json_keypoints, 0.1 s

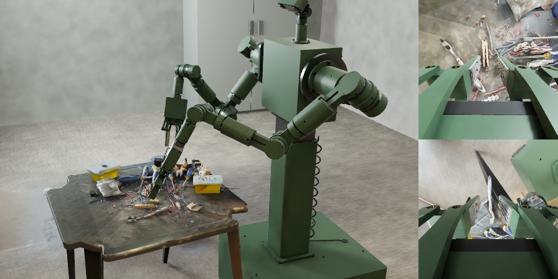R 424 -383 61, 21 22 -95, -72 70 0, 37. L 624 74 58, 42 -19 -89, -41 -91 0, 33. Camera 992 1674 860, -32 -88 -34, -94 34 0
{"right": {"points": [398.9, -409.1, 175.1, 444.6, -402.9, 60.7, 403.8, -363.1, 60.7]}, "left": {"points": [573.6, 96.9, 164.4, 613.0, 50.0, 57.9, 634.5, 98.2, 57.7]}}

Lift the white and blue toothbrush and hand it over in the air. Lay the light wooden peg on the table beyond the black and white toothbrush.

{"right": {"points": [399.0, -409.0, 175.1, 445.0, -403.2, 60.7, 403.5, -362.7, 60.7]}, "left": {"points": [579.7, 96.1, 164.5, 624.9, 51.5, 59.2, 643.3, 102.2, 59.5]}}
